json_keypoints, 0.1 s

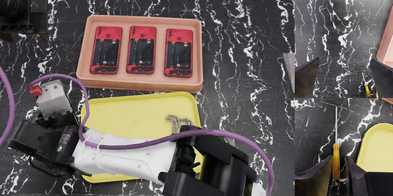R 244 193 27, 73 24 -64, 35 -94 4, 22. L 449 297 128, 40 3 -92, 6 -100 0, 90. Camera -6 -7 710, 44 0 -90, 1 -100 0
{"right": {"points": [156.9, 164.2, 103.8, 236.8, 212.9, 25.7, 251.5, 173.2, 27.5]}, "left": {"points": [400.7, 293.4, 238.1, 452.2, 242.2, 128.0, 445.5, 351.5, 128.5]}}

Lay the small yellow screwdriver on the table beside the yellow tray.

{"right": {"points": [154.9, 146.1, 178.1, 235.4, 197.7, 102.6, 250.3, 157.7, 103.1]}, "left": {"points": [400.7, 293.4, 238.1, 452.2, 241.9, 128.0, 445.5, 351.8, 128.5]}}
